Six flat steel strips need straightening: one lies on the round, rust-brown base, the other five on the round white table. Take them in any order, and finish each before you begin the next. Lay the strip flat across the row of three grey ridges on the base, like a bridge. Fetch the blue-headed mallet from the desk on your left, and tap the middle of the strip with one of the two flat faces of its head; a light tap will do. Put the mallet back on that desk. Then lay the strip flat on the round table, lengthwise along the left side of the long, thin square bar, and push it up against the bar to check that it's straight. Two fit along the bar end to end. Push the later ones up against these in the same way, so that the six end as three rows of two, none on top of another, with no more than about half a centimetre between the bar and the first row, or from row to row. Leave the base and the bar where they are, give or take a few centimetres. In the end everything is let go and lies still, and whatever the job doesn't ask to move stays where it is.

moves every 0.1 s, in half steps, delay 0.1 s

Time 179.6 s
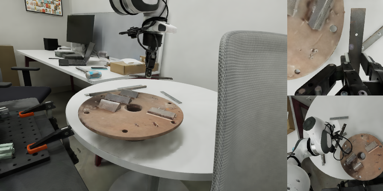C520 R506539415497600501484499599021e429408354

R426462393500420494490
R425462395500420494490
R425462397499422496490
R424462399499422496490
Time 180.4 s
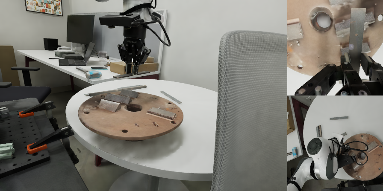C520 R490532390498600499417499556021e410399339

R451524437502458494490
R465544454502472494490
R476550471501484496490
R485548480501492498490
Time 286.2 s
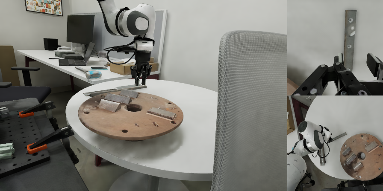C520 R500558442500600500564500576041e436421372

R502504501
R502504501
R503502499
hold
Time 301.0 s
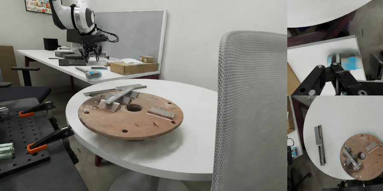C520 R421546509507596527417521448049e416426389

R442536668503466486500
R460530632502474488500
R473526605501480490500
R489518566501488492500
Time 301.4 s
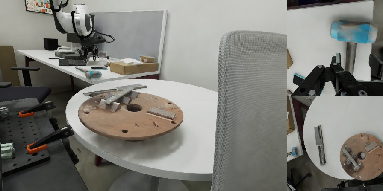C520 R411549530506595531427525437049e413442401

R497512539499492491500
R501506522498494493500
R501502511496496492500
R498502506496496492500
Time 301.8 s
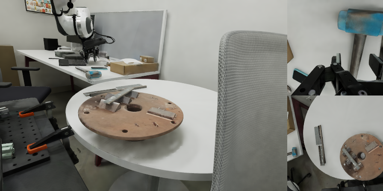C520 R411551536505594532429526435049e412449405

R497502503496496492500
R496502501497496495500
R496504501
hold
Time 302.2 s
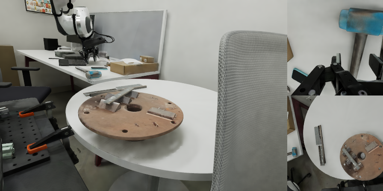C520 R410551537507595531430527434049e412450405

R503502499
R504500499
R504498499
R504498499
hold
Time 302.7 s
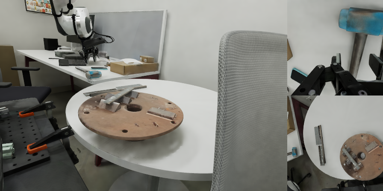C520 R410551537507595531431527433049e411451405

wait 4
R489520507500504500500
R480540515
R473564523500508500500
R470576526500510500500
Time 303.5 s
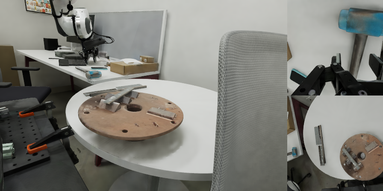C520 R410554537508595531431527433049e411453406

R474574527502512501500
R483566526502510501500
R491552522504510501500
R497540520504510501500
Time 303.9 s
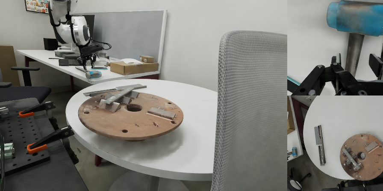C520 R406564539508595529430527434049e408461409

R501526517504508501500
R499520515504508501500
R498518512504508501500
R499520510504506501500
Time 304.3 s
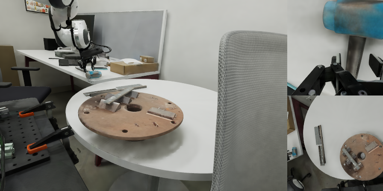C520 R406569540508595529429527434049e407466410

R497516509504506501500
R497516509504506501500
R497516509504506501500
R497514509504506501500
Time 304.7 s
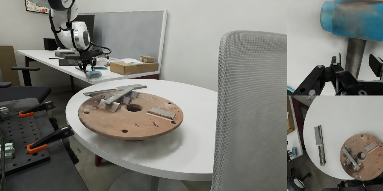C520 R406571540508595529429526435049e407468410

R497514509504506499500
R499510510504506499500
R497508509504506501500
R497504509504506501500
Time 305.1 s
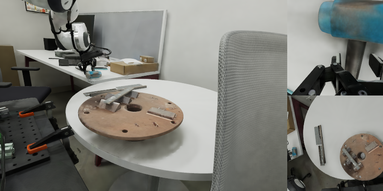C520 R406573540509595529429527434049e406469410

R497502509504506501500
R497502508504506501460
R497502508504506501460
R498504506504506501460
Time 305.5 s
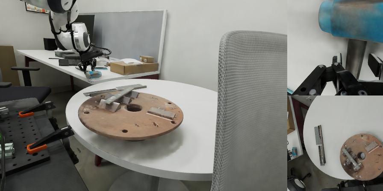C520 R406573540509595529429527435041e406470411

R498504506504504501464
R497504503502502501474
R497504503502502501474
R497504503502500501474
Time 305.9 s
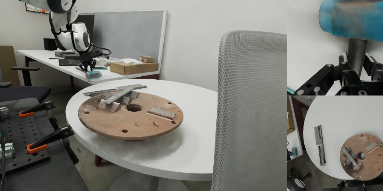C520 R406572541509595530428527436027e406470411

R497504503
R497504503
R497504503
R497504501
R497504501
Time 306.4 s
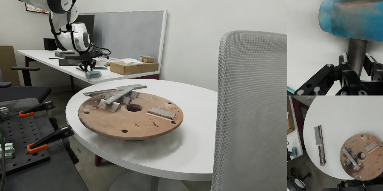C520 R406572541509595530427527437027e406470411

R498504499
R498504499
R498504499
R498504499
R498504499
R498504499
R498504499
R498504499
R498504499
R498504499
R498504499
R498504499
R501480496
R504456493
R513406481499500502490
R521356469497502503490
R537320439493504508490
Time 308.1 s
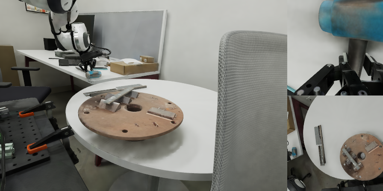C520 R406571541509595531427528437027e407468410

R551298411487506515490
R566314364477508526490
R575340327468508532490
R579372294464508539490
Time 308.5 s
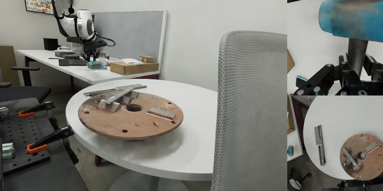C520 R413552536503596528421519442027e414452405

R579394275463508542490
R573408267463508547490
R569412266465508547490
R564414270468508551490
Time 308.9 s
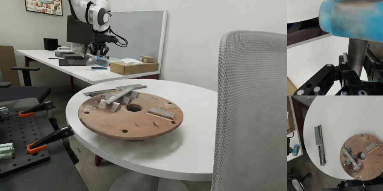C520 R429543511483598513414491450027e428436392

R558414275470508551490
R555416278474508553490
R551416283478510554490
R549418289479510556490
